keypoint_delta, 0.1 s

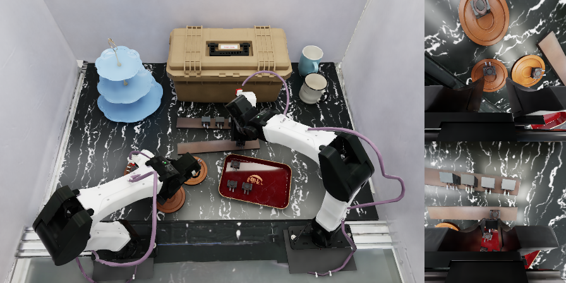R 100 868 517, -9 82 56, 99 4 9, 31. L -147 887 328, -32 86 40, 65 -10 75, 54. Camera 946, 0 87 49, 100 0 0

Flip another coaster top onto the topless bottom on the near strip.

R502504499517504499495500497 L493504495486497502481490495
